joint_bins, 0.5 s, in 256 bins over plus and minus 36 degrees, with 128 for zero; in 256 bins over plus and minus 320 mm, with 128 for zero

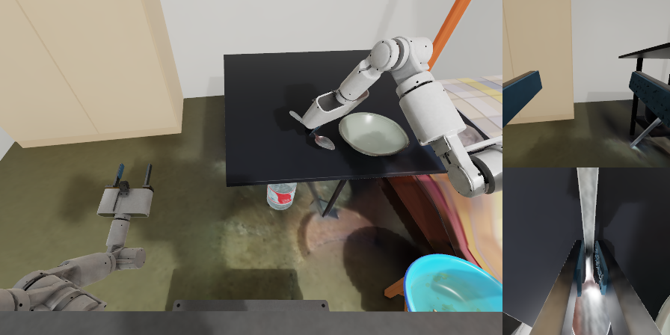R joints -23 85 66 -52 32 89 -12, 658 -192 790, 37 22 -90, 51 -86 0, 11. L joints -111 -93 114 -12 -26 -71 9, 645 425 623, 97 0 23, 0 -100 0, 94. Torso joints 18. Base. Camera 62 -1 1282, 66 0 -75, 0 -100 0

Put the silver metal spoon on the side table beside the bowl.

118 127 127 129 128 116 124 0 128 128 128 128 128 128 128 255 128 128 128 128
